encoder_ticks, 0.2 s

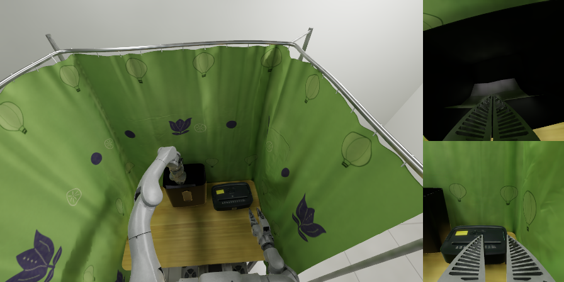R joints -133 -34 12 -153 34 -18 -23, 411 -258 304, 93 4 -36, 4 -100 1, 40. L joints -37 17 131 -43 -146 71 20, 634 207 304, 13 1 -99, -17 -98 -3, 0. Camera -51 27 1428, 69 -4 -72, -6 -100 -1
536,1664,2184,308,2429,1848,1783,40,1628,2245,3544,1561,387,2858,2272,0

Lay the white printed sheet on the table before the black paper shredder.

536,1664,2184,308,2429,1848,1783,40,1619,2262,3526,1501,516,2801,2188,0
